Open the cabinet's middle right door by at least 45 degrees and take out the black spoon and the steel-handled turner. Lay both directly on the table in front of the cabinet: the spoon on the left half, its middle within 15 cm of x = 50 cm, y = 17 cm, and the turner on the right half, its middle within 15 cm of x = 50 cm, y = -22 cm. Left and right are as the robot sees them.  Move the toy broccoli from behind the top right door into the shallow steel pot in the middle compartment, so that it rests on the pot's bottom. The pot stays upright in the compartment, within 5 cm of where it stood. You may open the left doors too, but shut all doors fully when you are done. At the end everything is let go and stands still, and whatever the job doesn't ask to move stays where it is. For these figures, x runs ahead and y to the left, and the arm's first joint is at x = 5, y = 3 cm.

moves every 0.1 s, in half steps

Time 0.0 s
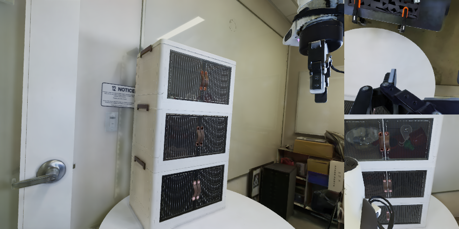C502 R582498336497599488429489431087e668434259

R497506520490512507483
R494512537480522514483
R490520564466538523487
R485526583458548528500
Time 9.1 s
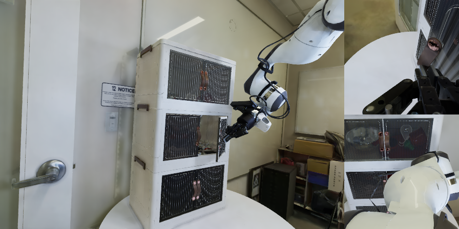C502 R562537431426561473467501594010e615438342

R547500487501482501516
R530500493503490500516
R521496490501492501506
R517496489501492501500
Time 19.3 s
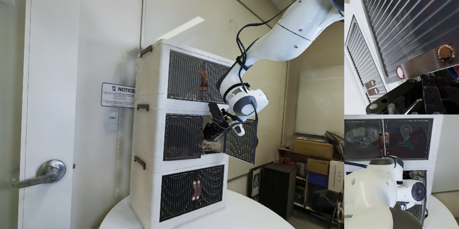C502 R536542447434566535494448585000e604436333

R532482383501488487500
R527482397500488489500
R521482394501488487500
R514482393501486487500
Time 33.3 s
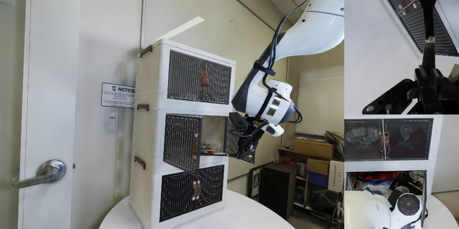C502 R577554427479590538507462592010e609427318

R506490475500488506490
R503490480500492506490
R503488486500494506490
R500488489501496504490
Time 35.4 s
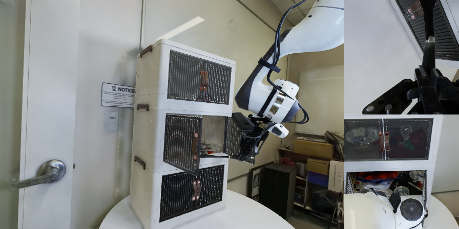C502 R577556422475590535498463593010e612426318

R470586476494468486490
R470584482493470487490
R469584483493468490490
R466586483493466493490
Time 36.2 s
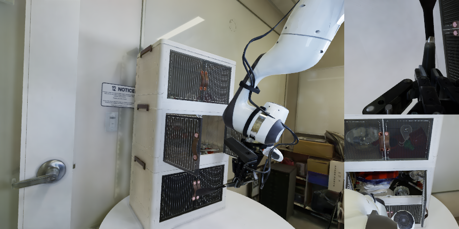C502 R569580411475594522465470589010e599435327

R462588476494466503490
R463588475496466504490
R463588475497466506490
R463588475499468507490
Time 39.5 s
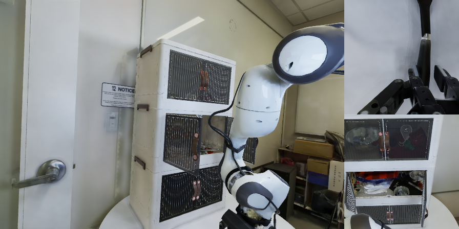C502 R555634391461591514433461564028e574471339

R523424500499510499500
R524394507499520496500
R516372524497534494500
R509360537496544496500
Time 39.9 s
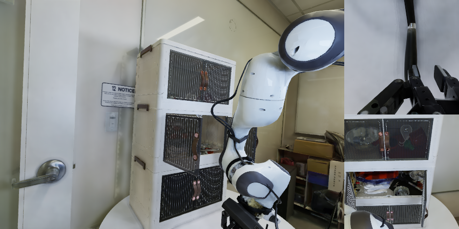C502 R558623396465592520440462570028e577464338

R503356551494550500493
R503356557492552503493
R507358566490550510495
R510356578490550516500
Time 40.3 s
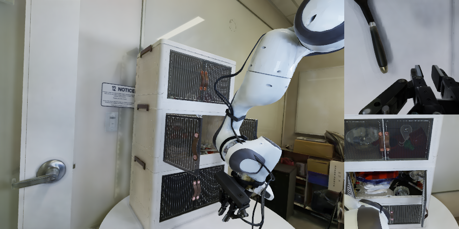C502 R556605405469592526460463584021e585453337

R513354586490546521500
R514352590492542523500
R516352589494536523500
R516354583496534521500
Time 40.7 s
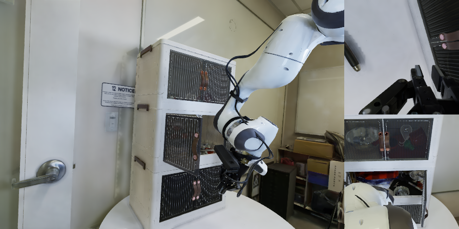C502 R557586422464589530483463591021e598444339

R516356578499530516500
R514358576500528511500
R513362578504526507500
R517366582507526504500
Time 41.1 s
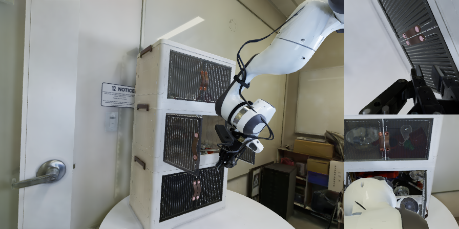C502 R558569434463586534496462592021e604438337

R523374588516528499500
R523380596524530493500
R513416566520522491500
R501448535513514496500
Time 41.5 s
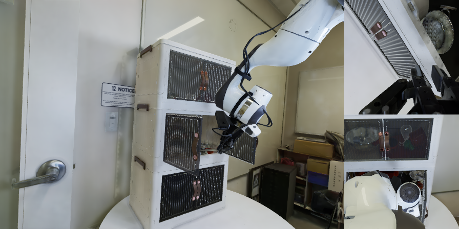C502 R562553448469583546507454588021e605435333

R499474513506508497500
R501484507504504499500
R504486507
R504488507
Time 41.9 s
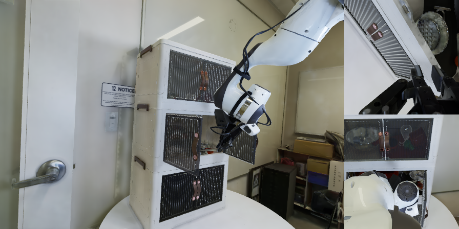C502 R562551449471583548509452587021e604435332

R501490504
R501492501
R500494500
R500496497
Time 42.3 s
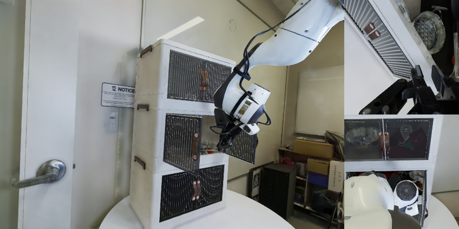C502 R562550450472582549509451587021e604435332

R500498497
R500498497
R500498497
R500498497
R500498497
R500498497
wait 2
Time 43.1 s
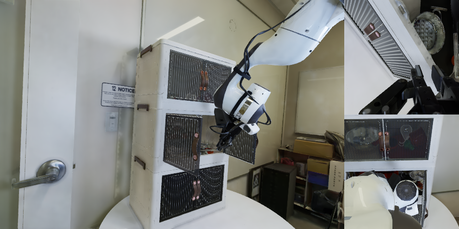C502 R562550450472582549510451587021e604435332

hold
hold
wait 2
R496506524508500489500
R492510548517500480500
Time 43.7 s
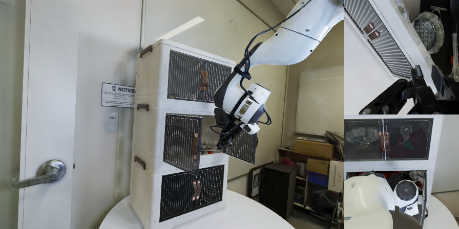C502 R562549450472582550509451587021e604435332

R487520575528502472500
R477530596535502467500
R477532582528502475500
R476534586527504479500
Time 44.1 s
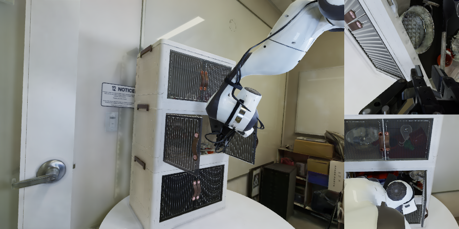C502 R561551458483578560501439579021e596442335

R479530589527504482500
R479522589525504486500
R477522588521504490500
R475524588516506496500
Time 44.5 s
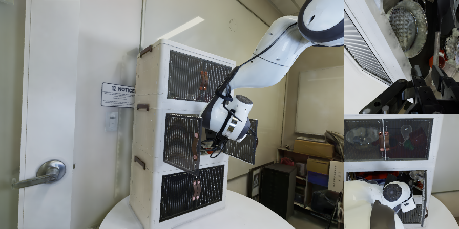C502 R560554468488573567499432574021e590451340

R473524589511508500500
R472524588507508504500
R468526581501506510500e463578528
R465524572497506511500e470572527
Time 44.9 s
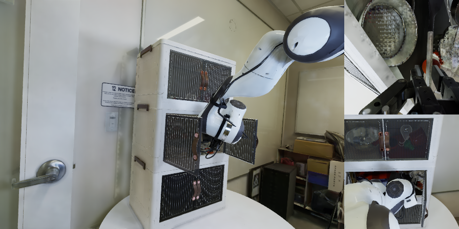C502 R559557477489572569503431572021e586459343

R466524565494506514500
R469524557494506511500
R472526551493504510500
R473528547493502507500
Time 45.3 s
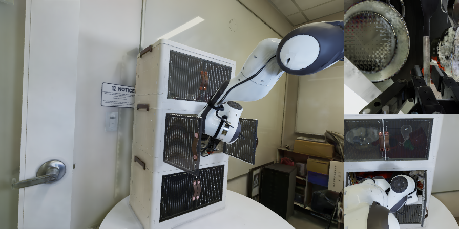C502 R557560483487574566511435575021e584464346

R475530542493502507500
R476524535496500504500
R479516527
R477510520
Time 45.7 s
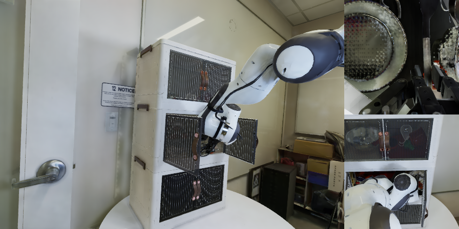C502 R556562486486575564514437577021e584467348

R479508516
R479506513500496500479
R480506514500496500479
R483506511501498499483
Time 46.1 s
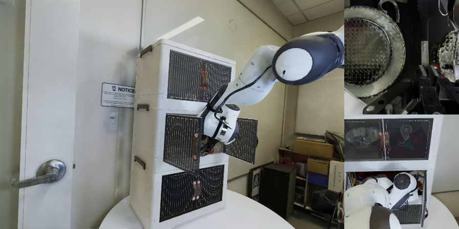C502 R555562487485575564513437577009e584468348

R490508507501498499491
R494508503500500497491
R496508499499500499491
R499508496
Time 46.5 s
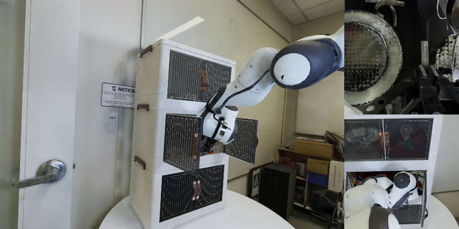C502 R554562489485575565513437576009e583470349

R500508494
R501508493
R501508493
R497492483507498493491
R491476472516494487491
R489464455525492480491
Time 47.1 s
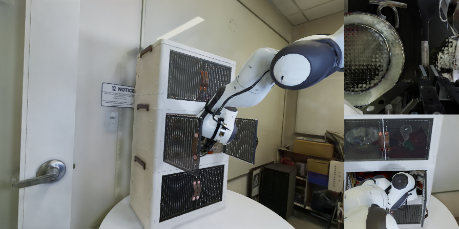C502 R553562488486573567511434575009e582470348

R489452443531488475491
R496450439525490477491
R504450436518490482491
R517450438510492487491
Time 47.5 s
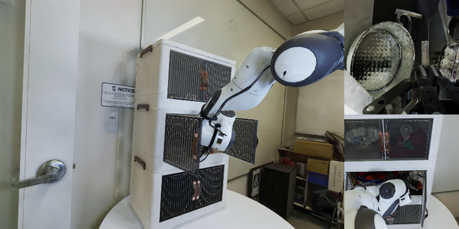C502 R550560481491566575501425566009e578469343

R525452441506494492491
R530452442500498497491
R531452443
R531450446497502503491
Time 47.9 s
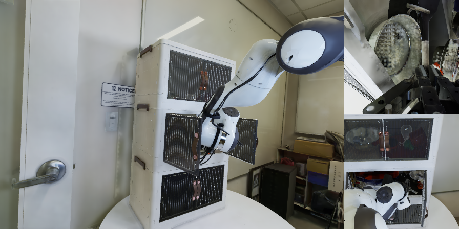C502 R553559475492566574499425566009e580464341

R531450446496504504491e532424470
R530448448493506507491
R528450443492508508491
R532454439489510511491
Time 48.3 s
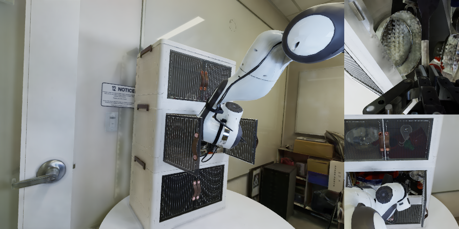C502 R554557471492568573502427569009e581459338

R538460433486512514491
R542464432484514516491
R545468429482514516491
R547474425482514516491
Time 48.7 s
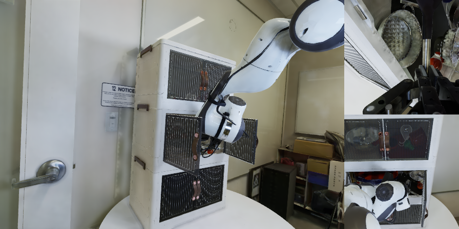C502 R556554467491571570507430571009e581455334

R548480421482514516491
R548484418482514516491
R542486418480512517491
R534484421480508517491
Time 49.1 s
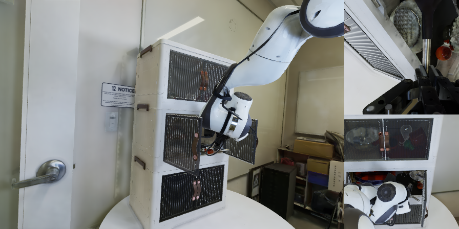C502 R561554459492576564515437576009e583449329

R525474426483504517491
R521464419480498520491
R520460409477494523491
R523456395476488524491
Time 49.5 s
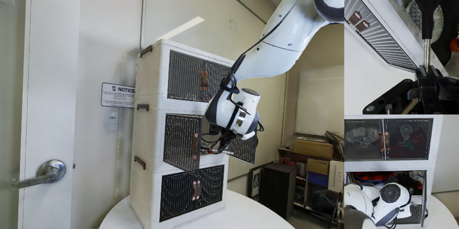C502 R564554452489581558518445581009e587443326

R525454384477480523491
R523456395482480521491
R525462398486478517491
R525468407490478516491
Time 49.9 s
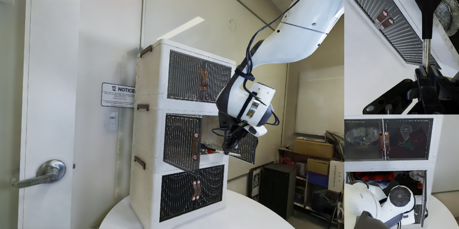C502 R568553440480586547516455588009e598434323

R525474412493478513491
R517472435496482510491
R518474448499484507491
R518476456500486506491
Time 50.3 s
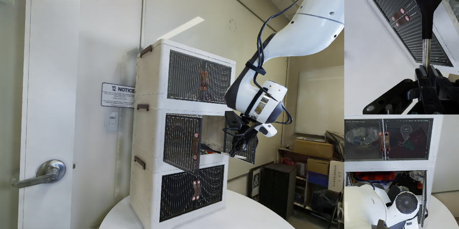C502 R571553431475587541510460591009e606429321

R521480459501486504491
R520480463501488504491
R516478467503490506491
R513476470503490506491
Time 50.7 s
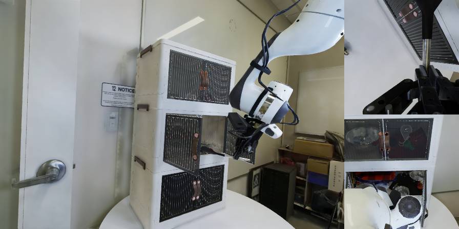C502 R574555427474588539505461592009e609427320

R513476473503492506491
R513476473503492506491
R511476475503492506491
R508476480504494507491
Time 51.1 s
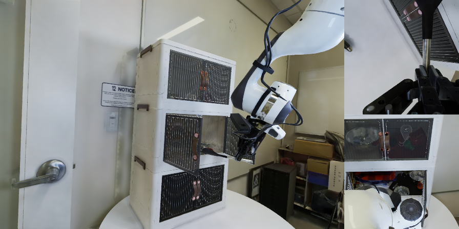C502 R576555425474589538503461592009e610427319

R506474483504494507491
R503472486504496507491
R501472487504496507491
R500472489504496507491
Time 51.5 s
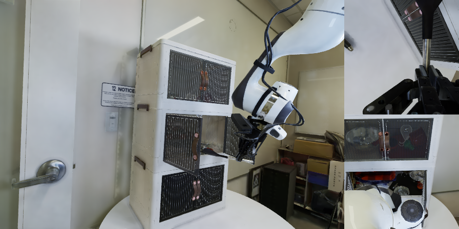C502 R576556424473589538502461592009e611427319

R501472490504496507491
R503472492504496504491
R503476494
R501484496
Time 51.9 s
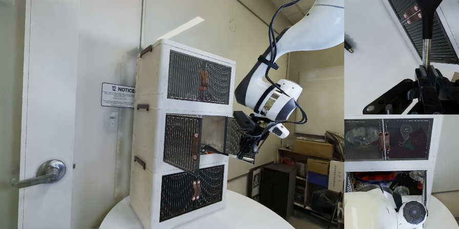C502 R576552423470587538502460592009e614425318

R500494497
hold
R503506503
R503506506
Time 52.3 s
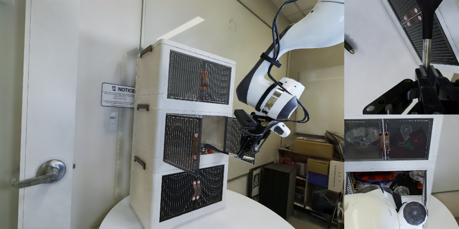C502 R576551422469587538501460592009e616424317

R503506506
R501506507
R500506506
R500506506
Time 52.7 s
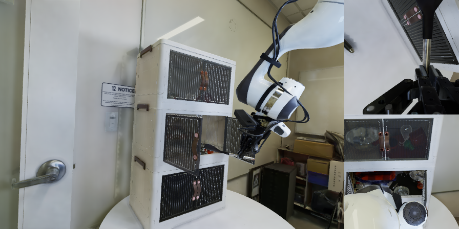C502 R576552422470587539501460592009e616424317

R499504504
R497502506
R497500506
R496498504
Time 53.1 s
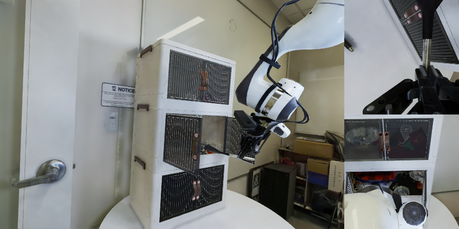C502 R577552423470587539501460592009e615425317

R497498503
hold
hold
hold
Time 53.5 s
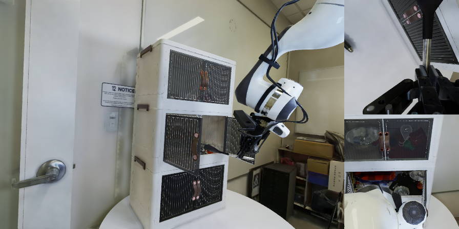C502 R576552423470587539501460592009e615425318

hold
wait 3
R506528489496506501491
R508556477492512500491
R514582469487518499491
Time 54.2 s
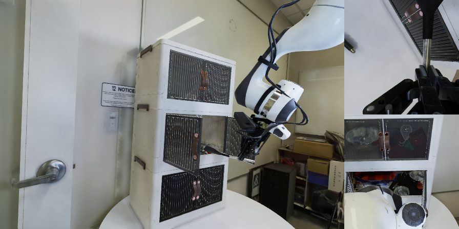C502 R577554422471588538504461592009e614425318

R516596467487518496491
R516600470489518494491
R511576483493514496491
R516574493496512493491
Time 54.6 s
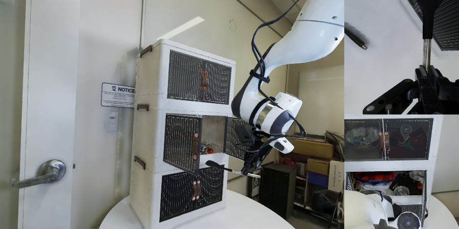C502 R580569416477591534513468594009e605430322

R521576501496514493491
R527586501496514490491
R523574503497512492491
R530578507499510487491
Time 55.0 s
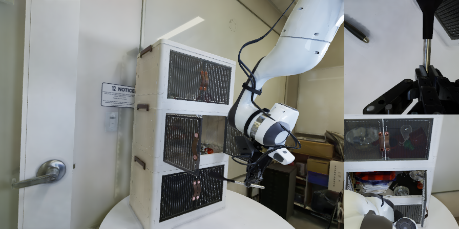C502 R583578415483593533518470594009e598435326

R534580511501508484491
R538588513504508482491
R530574513504506484491
R534576517506502483491
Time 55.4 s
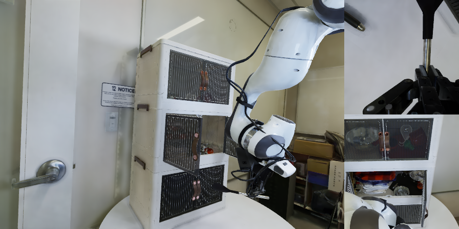C502 R589591415493594534520468593009e588445331

R541576521507496482491
R547580524507494479491
R535568521504494484491
R537570523503488489491
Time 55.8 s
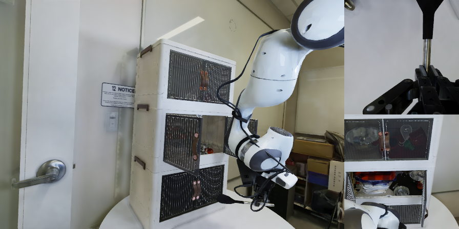C502 R596600417502593536516465592009e579456333

R541574527500482494491
R550576530500478497491
R541562527500480497491
R541566527496480499491
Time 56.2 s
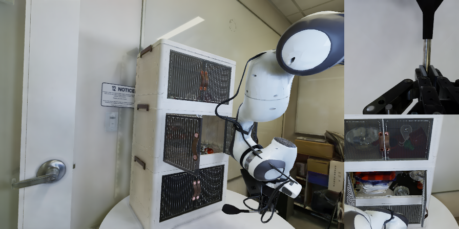C502 R603610420503594534507465594009e575466336

R538572527492476500491
R537572525487476501491
R537580525486478500491
R531584523486482500491
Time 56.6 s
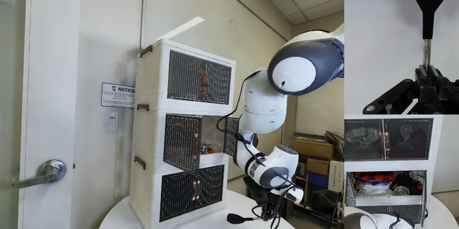C502 R609619423502596530497471596009e574474340

R516580516489488503491
R503572506493492504491
R496560501496496507491
R492550500499496507491
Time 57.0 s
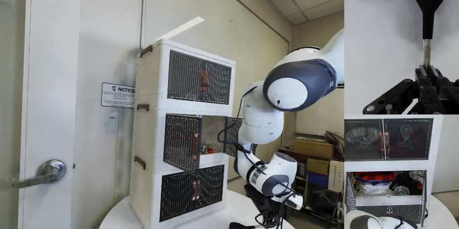C502 R611627424502596526493474596009e574481344

R490534501500498508491
R492524503500500508491e517506523
R492514503500500508517
R493510501500500508517
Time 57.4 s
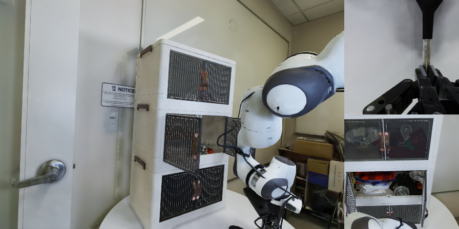C502 R611631424502597526493474596014e574484345

R494506500500500508516
R496506499500498508506
R494506497501498507500
R493502499500498506500
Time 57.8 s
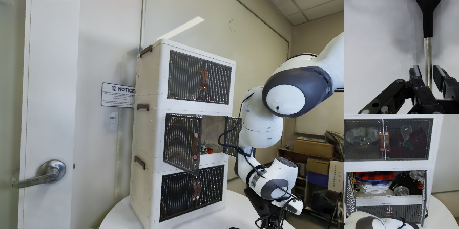C502 R611632424500597526494474596025e575485347

R493498499
R493494499
R494494497
R496494496
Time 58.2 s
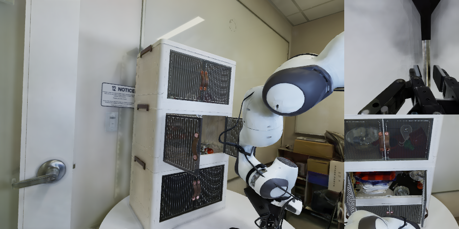C502 R610632425498596526493474596025e576484348

R500498494
R503476486
R506454480
R497424475499500501500
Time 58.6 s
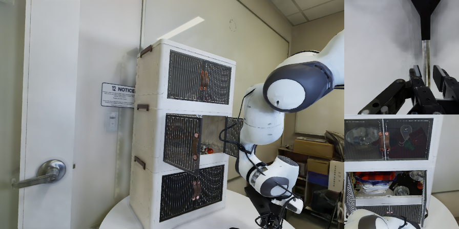C502 R610629424497596526494474596025e577480347

R486398472497502506500
R473370468497502514500
R462352465496504524500
R455342463494506534500
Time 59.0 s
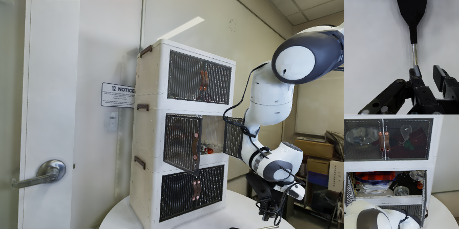C502 R606613422490596527496473596025e582464344

R450338459493506544500
R450338459493504550500
R450340459493504552500
R453342462494504554500
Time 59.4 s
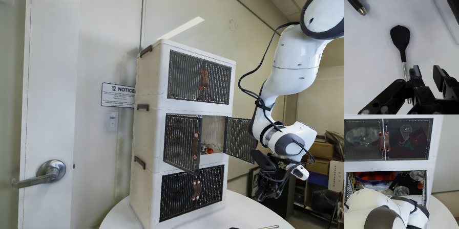C502 R598591420468591526503473596025e596443336

R455342463496504555500
R455344466496502555500
R455344466496502555500
R456344468494500554500
